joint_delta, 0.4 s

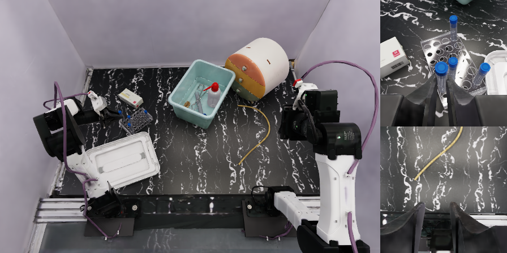R joints 1 55 85 -80 0 2, 178 -297 314, 66 1 -75, 1 -100 0, 32. L joints 27 116 76 -59 77 102, 378 318 99, 40 -89 -22, -92 -40 -5, 11. Camera -179 -1 949, 50 1 -86, 0 -100 -1

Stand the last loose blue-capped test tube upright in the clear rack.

R500500500500500500501 L501540488533481489489
